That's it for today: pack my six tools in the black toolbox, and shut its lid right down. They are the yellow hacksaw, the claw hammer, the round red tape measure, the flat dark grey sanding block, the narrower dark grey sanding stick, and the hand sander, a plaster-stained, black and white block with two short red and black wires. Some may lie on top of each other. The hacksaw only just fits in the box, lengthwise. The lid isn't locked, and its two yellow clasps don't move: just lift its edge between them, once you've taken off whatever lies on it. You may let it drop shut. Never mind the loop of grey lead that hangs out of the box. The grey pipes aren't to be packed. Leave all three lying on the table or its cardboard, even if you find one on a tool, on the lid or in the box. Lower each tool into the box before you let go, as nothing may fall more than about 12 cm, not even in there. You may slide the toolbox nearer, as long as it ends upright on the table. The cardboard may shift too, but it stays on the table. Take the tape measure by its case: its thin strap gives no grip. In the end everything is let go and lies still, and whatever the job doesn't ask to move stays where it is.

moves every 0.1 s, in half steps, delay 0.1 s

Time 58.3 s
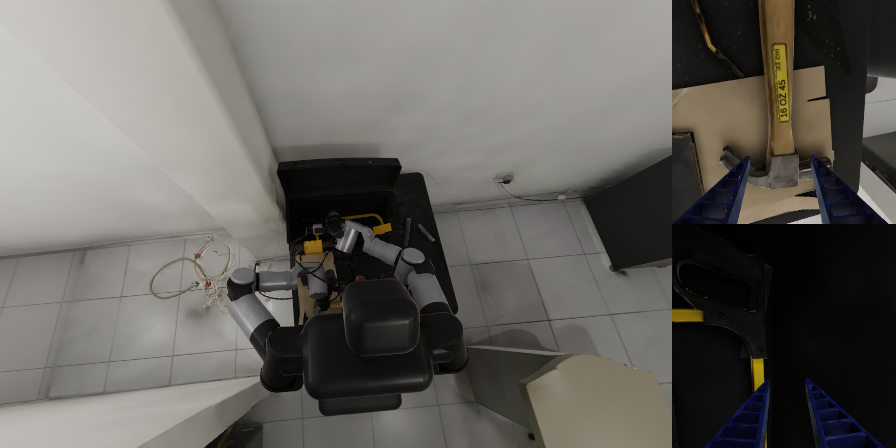C569 R477815374460575554489438578033e553742297 L477830275512597481504480402054e413734277

L504508497
L502508498
L504510497
L503512495
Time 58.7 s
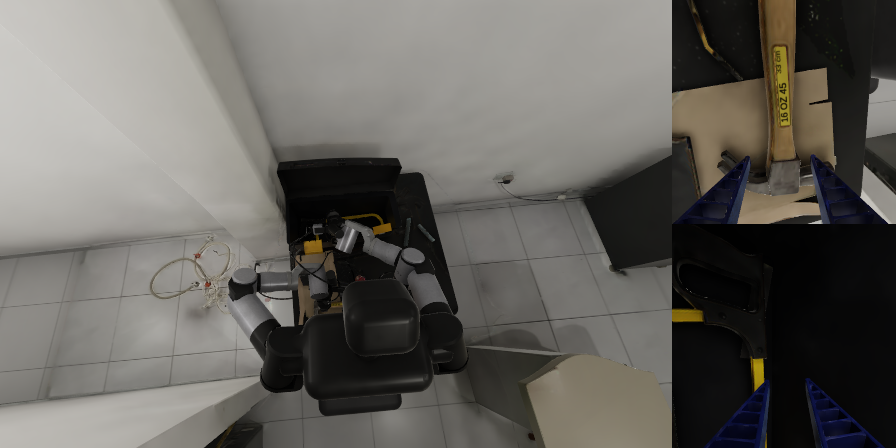C569 R477815374460575554489438578033e553742297 L477832275512597481504480402054e414735277

L503512495
L504512497
L506512497500500500500
L506512497
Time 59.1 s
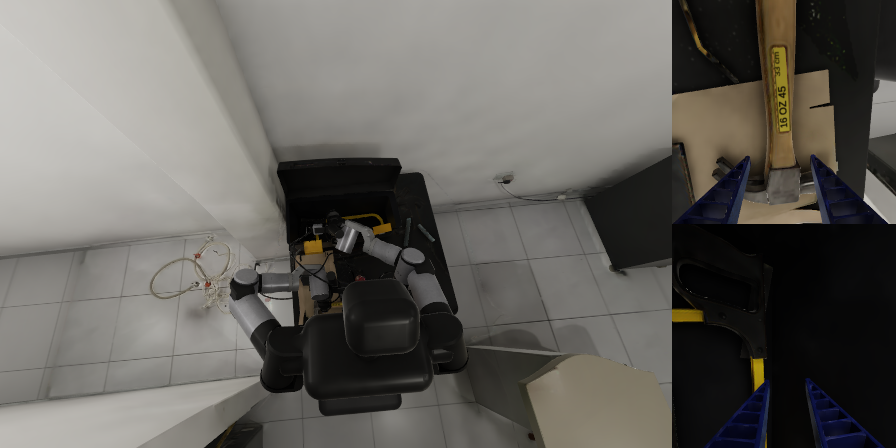C569 R477815374460575554489438578033e553742297 L478834274512597481504480402054e414737277

L503508495
L502508498
L504510497
L504512497
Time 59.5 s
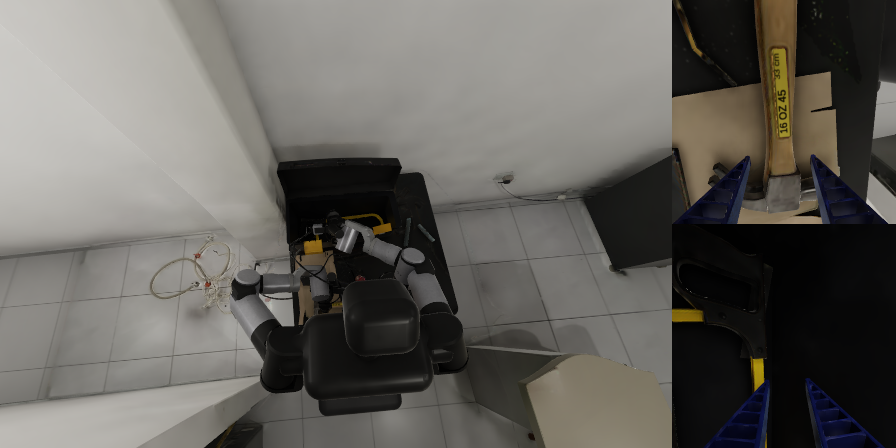C569 R477815374460575554489438578033e553742297 L478836274512597481505480402054e415738277

L503512495
L503512495
L503512495
L504512497
